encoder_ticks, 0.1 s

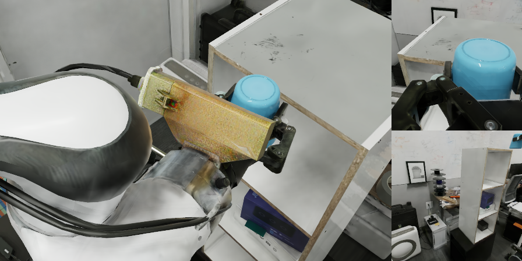R joints -27 -36 -3 -146 95 135 70, 508 -143 351, 94 29 -17, 29 -96 0, 66. Camera 197 -353 745, 43 46 -78, 73 -68 0
1744,1639,2015,381,3126,3588,2846,66

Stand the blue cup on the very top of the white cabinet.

1748,1700,2061,474,3129,3637,2892,26
